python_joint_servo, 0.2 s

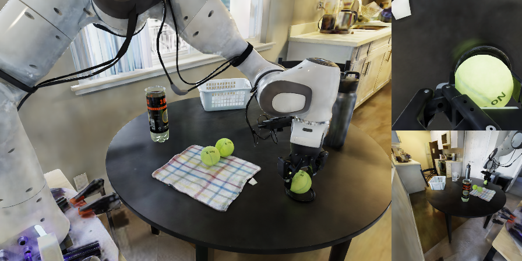R joints -8 47 -26 -92 28 133 70, 598 -347 36, 0 -1 -100, 90 -43 1, 66. Camera 13 -577 505, 59 67 -46, 74 -67 -3
arm.servo_j([-0.140, 0.819, -0.454, -1.610, 0.484, 2.325, 1.222])
arm.gripper.move(0.066)

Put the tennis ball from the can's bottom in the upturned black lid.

arm.servo_j([-0.151, 0.838, -0.447, -1.582, 0.485, 2.306, 1.221])
arm.gripper.move(0.025)
